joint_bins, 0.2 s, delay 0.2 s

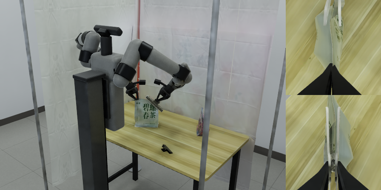R joints -51 36 -64 -82 14 -11 -72, 409 -22 195, -36 58 -73, 85 52 -1, 12. L joints -72 57 -98 -117 66 27 5, 335 93 194, 27 -38 -88, -82 -57 -1, 0. Camera -1075 -1114 901, 73 60 -34, 63 -77 0

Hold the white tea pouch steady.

128 127 127 128 127 129 129 0 128 128 128 128 128 128 128 0
